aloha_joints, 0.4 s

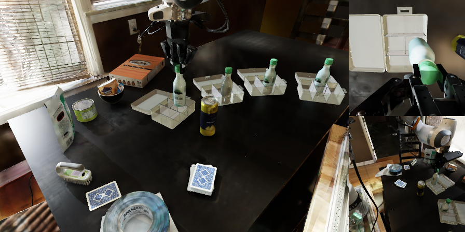R joints -36 26 31 -111 -17 133 -83, 615 -78 218, 0 0 -100, -100 4 0, 28. Camera 195 495 546, 49 -63 -60, -80 -60 -3
[-0.626, 0.449, 0.537, -1.939, -0.302, 2.314, -1.441, 0.32]

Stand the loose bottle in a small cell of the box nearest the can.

[-0.619, 0.457, 0.536, -1.925, -0.307, 2.298, -1.440, 0.00]
